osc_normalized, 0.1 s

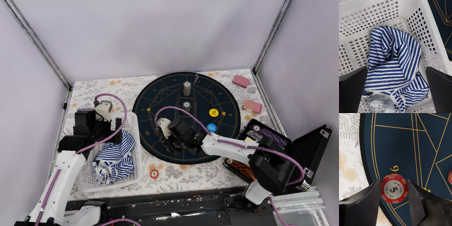R 269 -2 74, 41 52 -75, 78 -63 -1, 40. L 306 245 185, 67 -22 -71, -28 -96 3, 88. Camera -101 15 930, 54 -3 -84, -9 -100 -2

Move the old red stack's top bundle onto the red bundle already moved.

[0.130, -0.109, -0.012, 0.003, 0.002, -0.111, 0.41, 0.000, 0.000, 0.000, 0.000, 0.000, 0.000, -1.00]
